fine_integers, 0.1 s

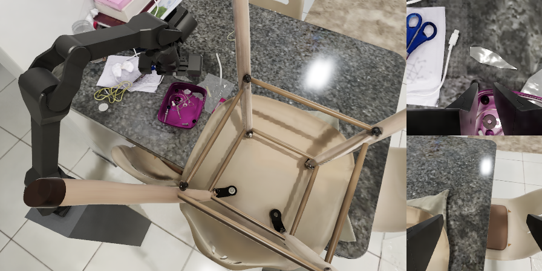R 348 -391 277, 76 2 -65, 2 -100 0, 86. L 479 269 71, 36 11 -93, 30 -96 0, 16. Camera 21 -10 648, 43 17 -89, 36 -93 0
34763,-39088,27706,-28482,-362,-13079,8600,47883,26868,7117,-29960,-4547,-5881,1551

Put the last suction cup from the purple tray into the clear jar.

34761,-39088,27713,-28471,-350,-13093,8600,45527,21569,5054,-30630,-2594,-5309,1553
